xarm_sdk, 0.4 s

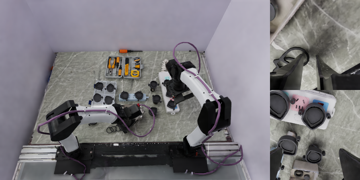R 268 -235 140, 7 -24 -97, -95 -31 1, 88. L 127 38 16, 17 -18 -97, -72 -69 0, 19. Camera -185 -1 953, 52 -2 -85, -2 -100 1
right.set_servo_cartesian([268.0, -234.5, 140.0, 179.1, -14.6, -71.4])
right.set_gripper_position(844)
left.set_servo_cartesian([126.6, 37.7, 16.0, -180.0, -14.3, -46.1])
left.set_gripper_position(187)

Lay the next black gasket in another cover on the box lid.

right.set_servo_cartesian([267.9, -234.5, 139.9, 179.1, -14.5, -71.4])
right.set_gripper_position(846)
left.set_servo_cartesian([126.6, 37.9, 15.7, -180.0, -14.3, -46.1])
left.set_gripper_position(0)
